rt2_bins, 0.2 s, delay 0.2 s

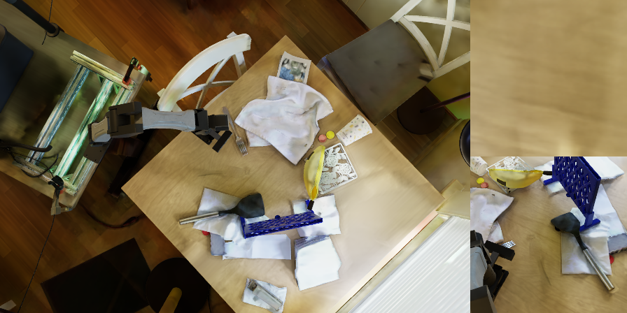R 302 223 12, 3 0 -100, -17 -99 -1, 36. Camera 531 114 1462, -3 4 -100, 88 47 0

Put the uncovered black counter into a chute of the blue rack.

0 128 128 128 128 128 127 190
